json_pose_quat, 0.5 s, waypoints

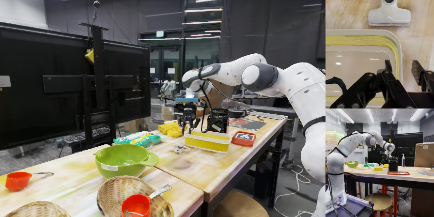R 634 -61 52, -31 49 -81, 91 41 -10, 37. Camera -24 605 361, 78 -59 -18, -60 -80 1
{"arm": {"position": [0.634, -0.061, 0.052], "rotation": [0.280, -0.529, -0.791, -0.125], "gripper": 0.037}}

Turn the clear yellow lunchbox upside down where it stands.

{"arm": {"position": [0.629, -0.057, 0.050], "rotation": [0.269, -0.531, -0.793, -0.127], "gripper": 0.000}}
